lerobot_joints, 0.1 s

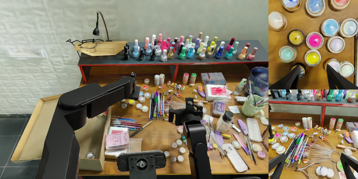R joints -4 6 -1 -121 -5 -1 53, 446 -227 158, 95 1 -32, 1 -100 1, 99. L joints 77 -3 -101 51 98 31 -55, 604 -6 53, 23 -9 -97, -30 -95 2, 47. Camera -42 19 855, 66 -4 -75, -9 -100 -2
{"right_j1.pos": -3.6, "right_j2.pos": 5.6, "right_j3.pos": -1.2, "right_j4.pos": -120.8, "right_j5.pos": -5.2, "right_j6.pos": -0.6, "right_j7.pos": 53.1, "right_grip.pos": 99, "left_j1.pos": 76.9, "left_j2.pos": -3.0, "left_j3.pos": -100.6, "left_j4.pos": 50.9, "left_j5.pos": 98.0, "left_j6.pos": 30.6, "left_j7.pos": -55.5, "left_grip.pos": 47}

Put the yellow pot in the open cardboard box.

{"right_j1.pos": -3.6, "right_j2.pos": 5.6, "right_j3.pos": -1.2, "right_j4.pos": -120.8, "right_j5.pos": -5.2, "right_j6.pos": -0.6, "right_j7.pos": 53.1, "right_grip.pos": 99, "left_j1.pos": 76.2, "left_j2.pos": -2.5, "left_j3.pos": -100.7, "left_j4.pos": 49.1, "left_j5.pos": 97.7, "left_j6.pos": 29.5, "left_j7.pos": -54.7, "left_grip.pos": 48}
